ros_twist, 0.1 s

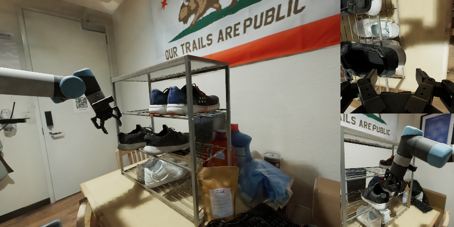R 543 118 361, 36 -3 -93, -93 8 -36, 68. Camera 222 -645 506, 69 72 -12, 71 -70 -7

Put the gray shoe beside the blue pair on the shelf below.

twist: {linear: {x: -0.030, y: -0.001, z: 0.047}, angular: {x: 0.00, y: 0.00, z: 0.00}}
gripper: {position: 0.085}
